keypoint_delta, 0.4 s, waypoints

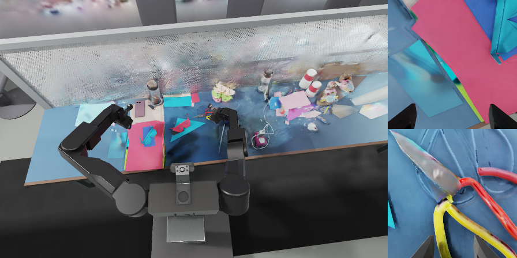R 105 1288 802, -47 81 35, 57 -2 82, 33. L -447 1130 649, 0 100 0, 88 0 -47, 64. Camera 1314, -2 88 48, 100 2 0

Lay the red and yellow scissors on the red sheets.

R500512497497501492502503500 L500500500504500498496500502
